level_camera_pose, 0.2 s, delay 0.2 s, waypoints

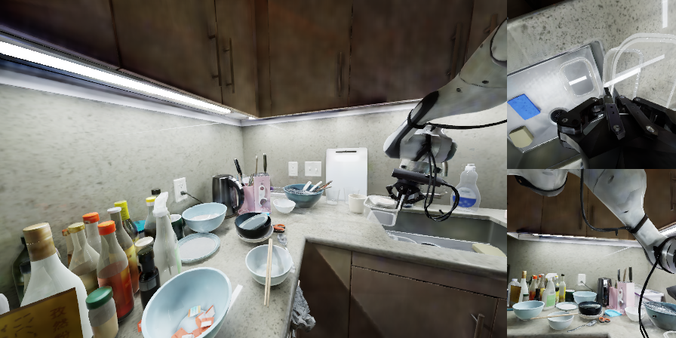R 633 303 675, -13 98 14, -71 -19 68, 8. Camera 572, -1 15 99, 100 5 0
R658576419487598514429481568008

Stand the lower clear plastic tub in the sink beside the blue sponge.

R678576414485598513426480564000
